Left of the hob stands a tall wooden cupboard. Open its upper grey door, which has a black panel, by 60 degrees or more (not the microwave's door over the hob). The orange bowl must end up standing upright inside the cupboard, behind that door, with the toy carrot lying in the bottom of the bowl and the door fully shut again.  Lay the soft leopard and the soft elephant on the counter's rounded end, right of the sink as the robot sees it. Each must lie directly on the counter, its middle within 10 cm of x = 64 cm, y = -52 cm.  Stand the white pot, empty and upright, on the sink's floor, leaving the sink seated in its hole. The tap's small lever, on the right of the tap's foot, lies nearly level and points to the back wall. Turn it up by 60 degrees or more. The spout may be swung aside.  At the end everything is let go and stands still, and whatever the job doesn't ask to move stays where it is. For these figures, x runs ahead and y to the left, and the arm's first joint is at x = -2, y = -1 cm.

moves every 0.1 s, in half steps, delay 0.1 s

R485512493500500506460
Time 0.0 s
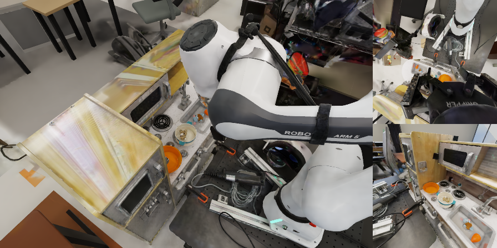C556 R530629334532594515473524407088e616550272

R471526486500500513460
R440550471499502527461
R419572460500504538471
R403588448500504544480
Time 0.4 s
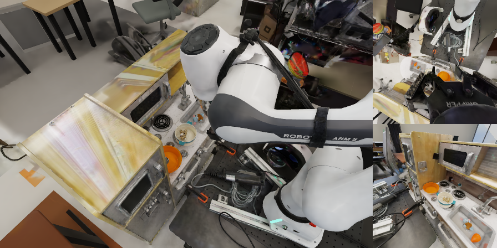C556 R524633332524596515472521406062e616550272

R396596444500506549489
R393598441500506551500
R391600440499506552500
R396594444498506550500
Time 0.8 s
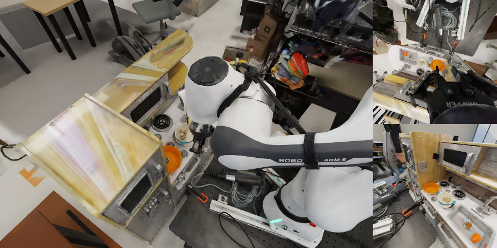C556 R507647325500599514467513407046e616550273

R403590448497506547500
R418576455497506539500
R429566461497506533500
R446548471498504525500
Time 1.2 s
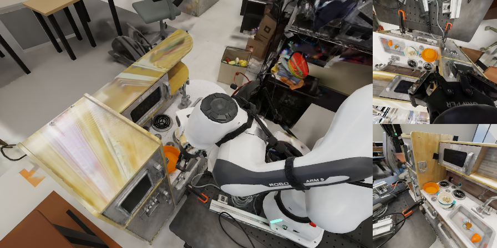C556 R493659317476596514464505407046e611548277

R459534478496504518500
R475520485496504511500
R486508491497504508500
R492502493
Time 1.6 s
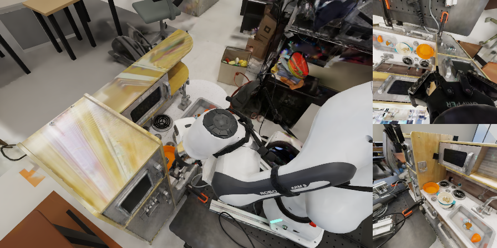C556 R487665315469594514463501407046e604546279

R496500494
R497500495
R497500495
R499500496
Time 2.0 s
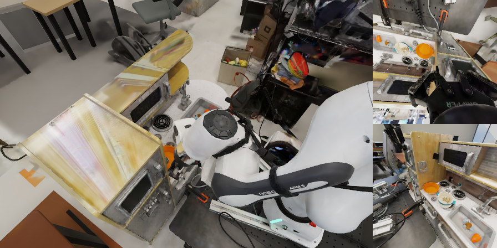C556 R487665314468594514462501407046e603546279

hold
hold
hold
hold
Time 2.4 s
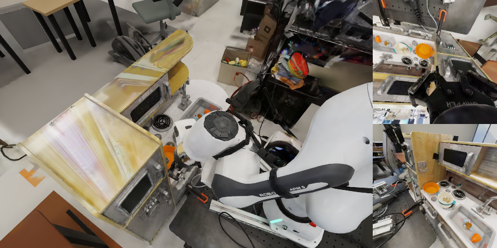C556 R487665314467593514462500408046e603546279

R489512494503498505500
R479524489503498509500
R467540485506498513500
R460554488506498513500
R458552500506498508500
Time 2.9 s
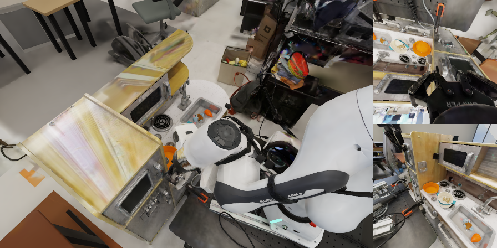C556 R483667311461591515462499407046e599546279

R454548510
R456536517
R453524520
R461514514500498500460
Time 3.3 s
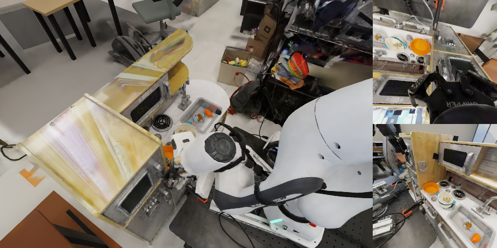C556 R479674312458589517462501407046e588545280

R471506511499498502460
R478502508500498500460
R485498506500498500467
R485496506500498500476
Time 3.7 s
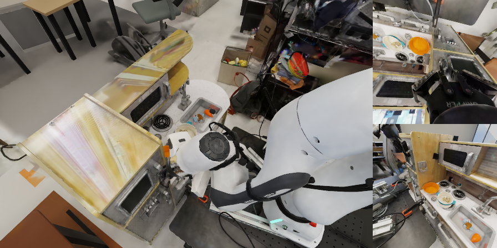C556 R477676312458589517463500407022e583546282

R487496506500500500481
R487496506500500500481
R487496506500500500481
R487496506
R487496506
R487496506
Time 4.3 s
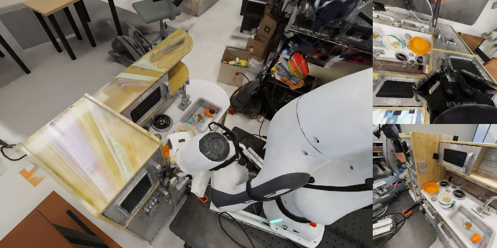C556 R477676312458589517463500407020e583546281

R487496506
R500496494501504498490
R513496479499508497490
R531496458499514496490
R548496438497518495490
R557496420498520493490
R560496409501520492490
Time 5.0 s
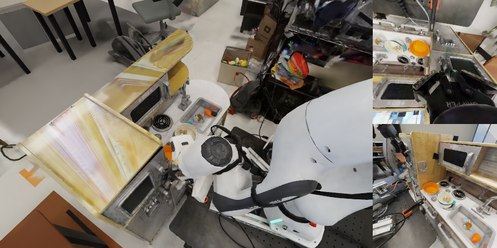C556 R480676309460590518456498410020e587546278

R555496405503516492490
R549496405503514492490
R536496417502508494490
R525496432501504496490
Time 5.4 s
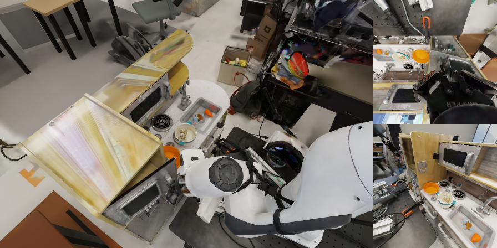C556 R487676299465591522445499416020e597547269

R514496452501500496523
R505496468499500497524
R498496476499498497525
R498498489499500497517
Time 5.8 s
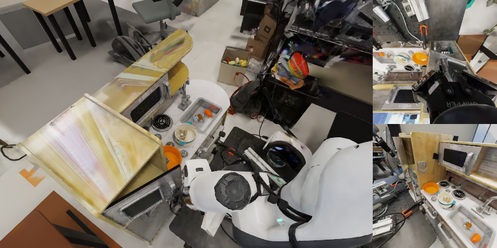C556 R490676293465591523445500417030e602549266

R500498494499500497508
R499498496
R499498496
hold
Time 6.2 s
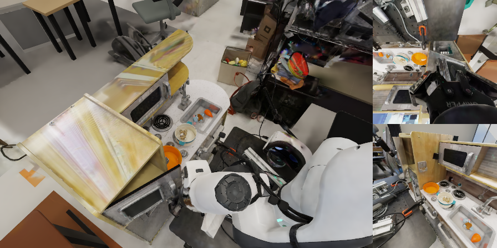C556 R490676292465591522444499417042e602549266

hold
hold
hold
hold
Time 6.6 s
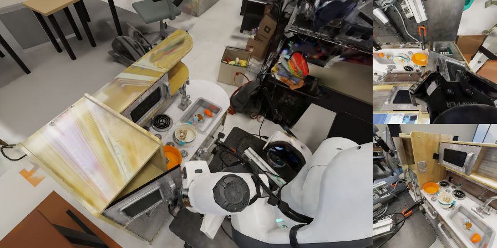C556 R490675291466591522444499417042e602549267

R507476492499498496500
R511452479496498492500
R506400477493498489460
R501356479491498490460
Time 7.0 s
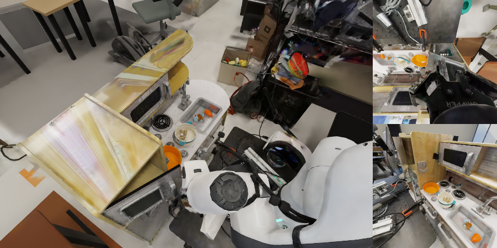C556 R491673289470593520444500417041e606549268

R494338494492498493462
R491338503492498493470
R482378528492498493480
R471416547490498492489
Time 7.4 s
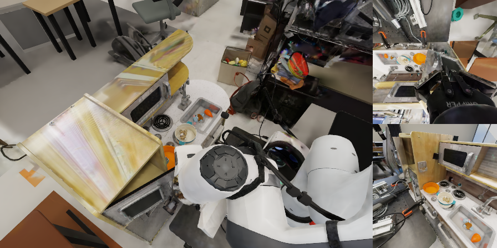C556 R490650287475596515445498417007e618551270

R453460583486500491500
R434490613483500488500
R427512621484500486500
R424526618484500486500
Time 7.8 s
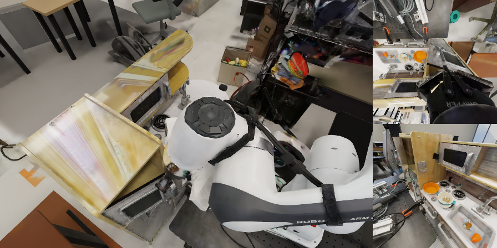C556 R485641297477597508446494416000e615550273

R440552585489500488500
R456574557492500491500
R475582525497500495500
R482582509
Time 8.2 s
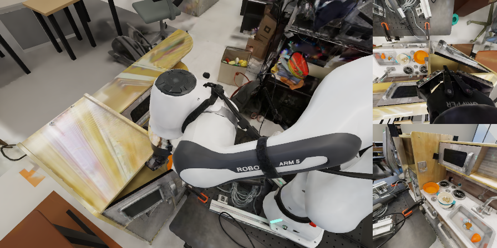C556 R478648308484599500445491417000e600546281

R494558487497500501500
R506538470495502503500
R512520458492504504500
R514510452492504504500
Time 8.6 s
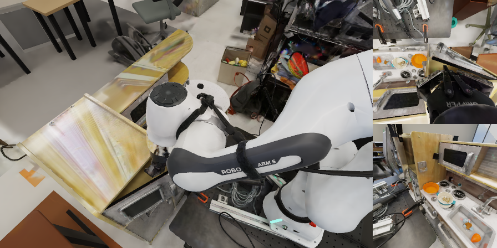C556 R478656305486599496445489417000e594545283

R519508449492506504500
R524506447491506501500
R528506429484510499500
R528506410476512496500
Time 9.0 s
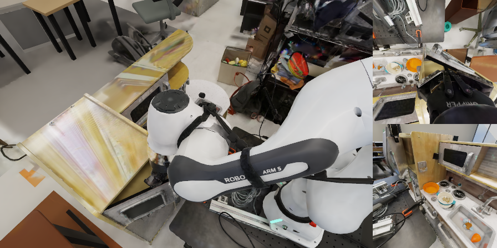C556 R478656296486598489444483419000e595545283

R519506393468514494500
R509506380463516492500
R497508391463516490500
R484510404463516490500
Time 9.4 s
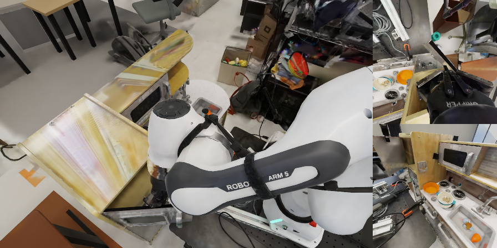C556 R480656278488595472440470426000e596545283

R476510433472514490500
R474510458480512491500
R479510482487510494500
R484510497496508494500
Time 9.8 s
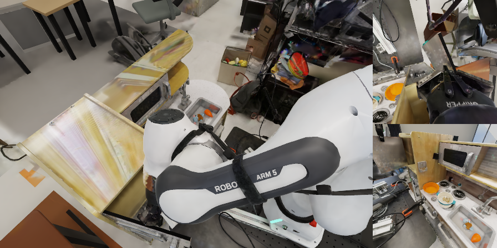C556 R479656266489590458436462433000e593545284

R489508507499506496500
R493508508499506496500
R495506509501506498500
R496508511501506498500
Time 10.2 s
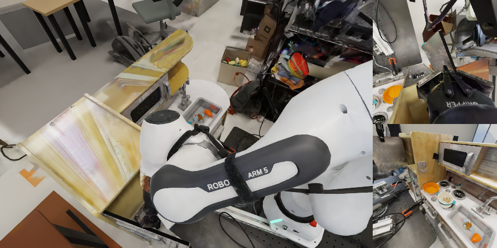C556 R477657265490590457435461434000e591545285

R497506509501506498500
R497506508
R496504505
R497502503
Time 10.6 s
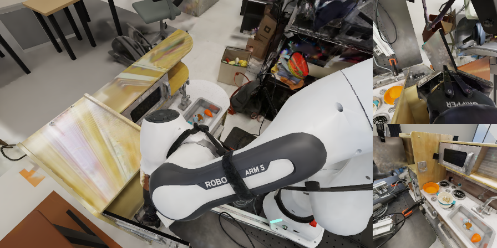C556 R477657266490590457434462436000e590545285

R497502503
R497502503
R499502504
R499502504
R499502504
hold
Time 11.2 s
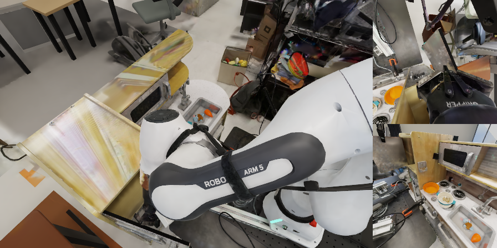C556 R477657266490590457433462436000e590545285

hold
hold
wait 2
R509504524507502504500
R518508548512502508500
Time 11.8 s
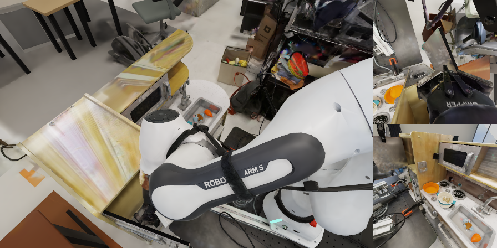C556 R477657266489590457433462436000e590545285

R536516592523502514500
R555520630530502518500
R570526656535496522540
R581530667537490523540
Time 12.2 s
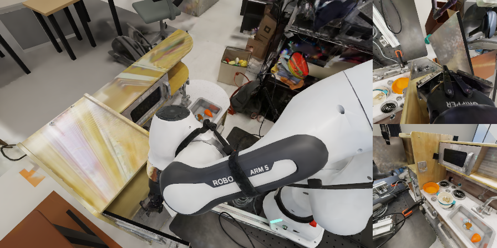C556 R478661279483593468434465433002e593545285

R585538666537480521540
R587546662537474517540
R584552659535470514540
R580556658536468512540
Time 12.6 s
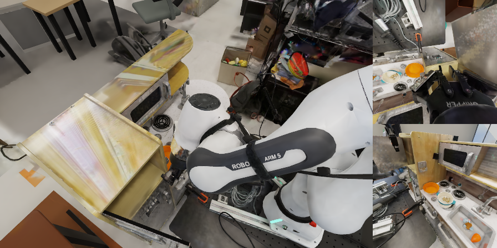C556 R488667304476596484443473423034e600545284

R578558657535466510540
R577560655535466510534
R574564656535466508525
R572568657533464507517
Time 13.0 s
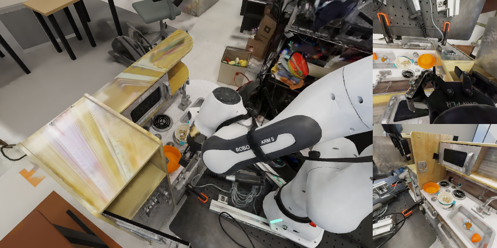C556 R498676328471596498457485411068e599545287

R569574658532464505508
R565578657528464505500
R557586656524462504500
R546588663525460502500e330530561
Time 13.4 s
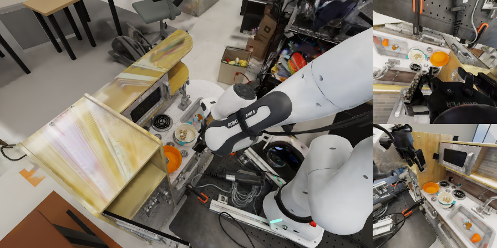C556 R509685350466594506471496404081e591545297

R538596682522454503500e297546552
R537608703522450503500e273568559
R532626718516444503500e256594578
R524638734513440504500e252624602
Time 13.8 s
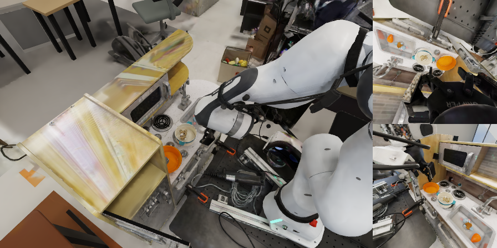C556 R516694364466594506483500401081e576548305

R522648742509440505500e264652625
R522656735504442501500e293676645
R519660711501450496500
R510656683497458495500
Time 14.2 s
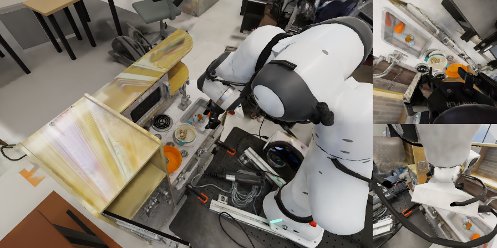C556 R521710395463593500508503400081e551563318

R498646662495464496500
R492636656494470500500
R494626656497478503500
R497618659498484506500
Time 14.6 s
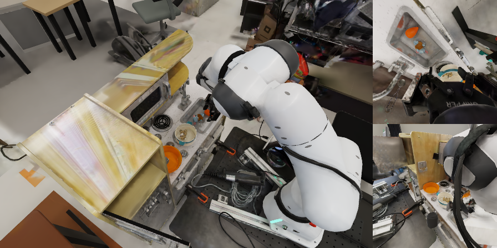C556 R524730418468594493523500403081e539587337

R498604645498490506500e539656610
R496592632496492507500e552646598
R491570602496496507500
R488550580496496507500
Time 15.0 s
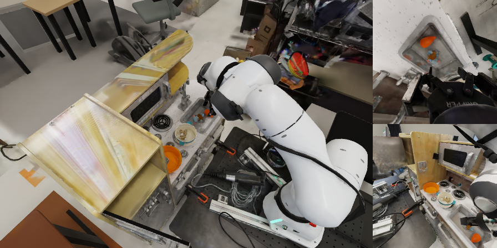C556 R526744438469595492527500404081e541607351

R483530549497498508500
R480514527496498507500
R481504513496498507500
R485498508496498507500
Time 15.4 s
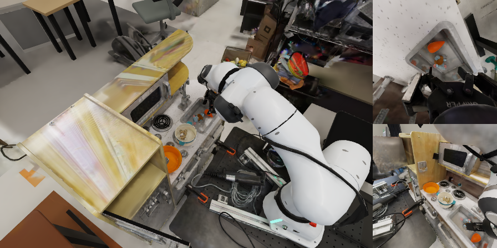C556 R526750445469595492528501404081e544617355

R490494505496498507500
R493494502496500507500
R497496503496500507500
hold
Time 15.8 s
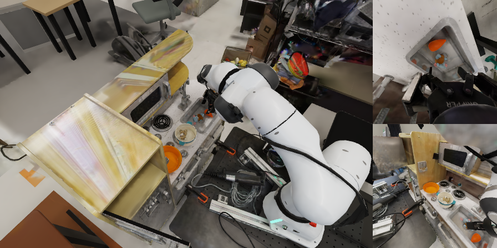C556 R525750446467594491528500404081e545618356

hold
hold
R497502497
R497502497
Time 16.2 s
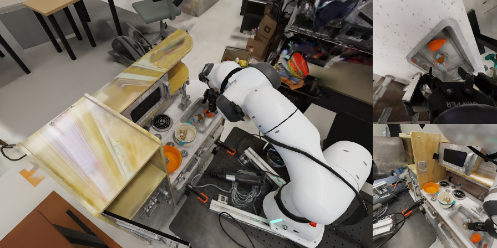C556 R525749446465593490528499404081e546618357

hold
hold
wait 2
R492526497503500499494
R484552499503500499494
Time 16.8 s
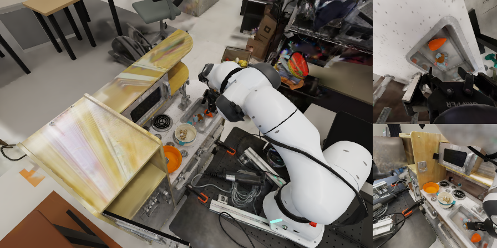C556 R524750446465593489528499404080e546619357

R473582497
R466606501
R465608505
R465602511504506499500
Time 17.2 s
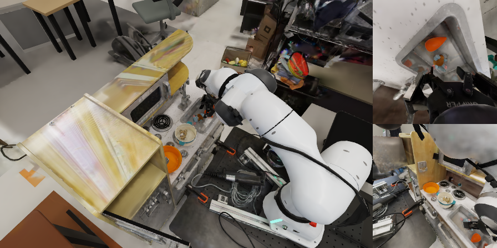C556 R521760442466593487530498405075e546626357

R471580516504506501500
R476560521506506502500e527566509
R483536526505506504460e524542510
R492516525505506504460
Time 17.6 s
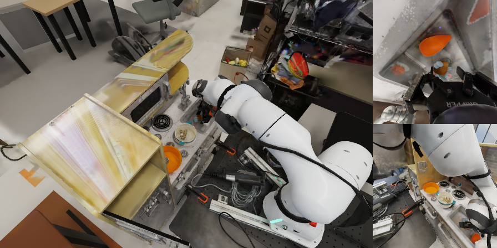C556 R517772441467594487531497405073e547637357

R498504525506506502460
R499500521506506500460
R499502516504506499460
R498504512504506499460
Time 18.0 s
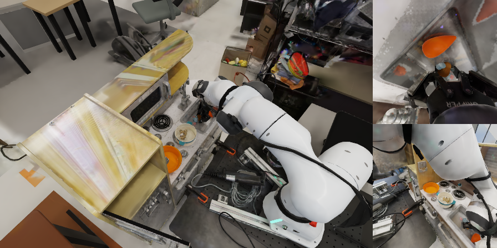C556 R516773443466593488530499405052e549639358

R501504509503504499460
R502504507502502501460
R503502503
hold
